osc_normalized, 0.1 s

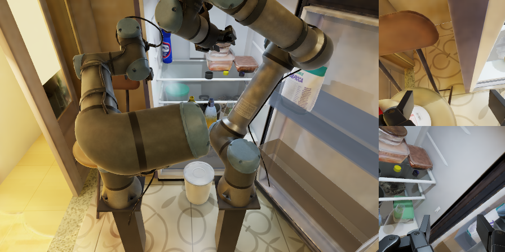R 238 -165 631, 65 -62 -44, -38 -77 51, 57. L 367 192 434, 53 10 -84, -11 -98 -18, 88. Camera -567 -10 878, 80 -3 -60, -3 -100 2

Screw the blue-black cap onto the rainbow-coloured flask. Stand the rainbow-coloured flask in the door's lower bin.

[0.006, -0.005, -0.013, -0.009, 0.018, -0.018, -0.28, -0.001, -0.018, -0.023, 0.000, 0.000, 0.000, -1.00]
